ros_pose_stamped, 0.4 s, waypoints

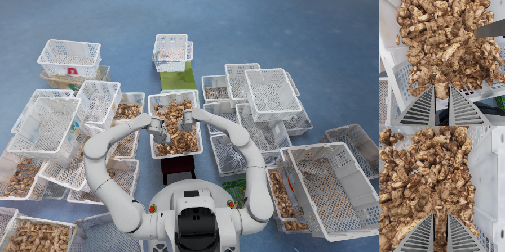R 652 33 460, 33 11 -94, 6 -99 -9, 25. L 534 152 481, 17 -9 -98, -13 -99 7, 26. Camera -90 25 1659, 54 -2 -84, -5 -100 0
right_pose: {position: {x: 0.6521, y: 0.0331, z: 0.4603}, orientation: {x: -0.984, y: -0.023, z: -0.168, w: 0.051}}
right_gripper: {position: 0.0249}
left_pose: {position: {x: 0.5345, y: 0.1522, z: 0.4808}, orientation: {x: 0.993, y: -0.063, z: 0.088, w: 0.042}}
left_gripper: {position: 0.0263}

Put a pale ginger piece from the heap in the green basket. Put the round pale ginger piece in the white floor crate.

right_pose: {position: {x: 0.5526, y: -0.0748, z: 0.4991}, orientation: {x: -0.987, y: -0.034, z: -0.152, w: 0.043}}
right_gripper: {position: 0.0000}
left_pose: {position: {x: 0.4819, y: 0.2729, z: 0.4801}, orientation: {x: 0.993, y: -0.030, z: 0.109, w: 0.012}}
left_gripper: {position: 0.0000}
